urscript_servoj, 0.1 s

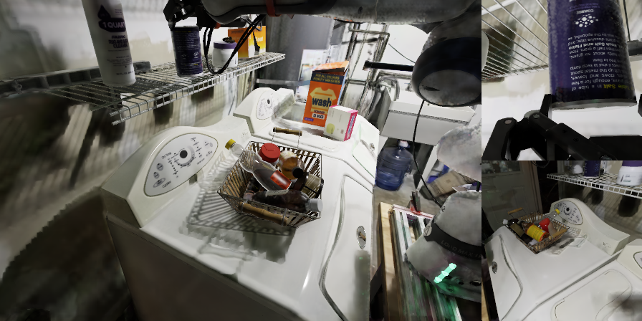R joints -127 -40 106 -75 24 141 16, 833 -13 441, 72 -34 -60, 41 91 -3, 88. Camera 345 629 467, 34 -79 -51, -90 -43 6
servoj([-2.2195, -0.7014, 1.8535, -1.3048, 0.4125, 2.4630, 0.2790])
rq_move(2)

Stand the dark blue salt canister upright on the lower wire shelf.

servoj([-2.0120, -0.6035, 1.7092, -1.4204, 0.3483, 2.4060, 0.2918])
rq_move(0)
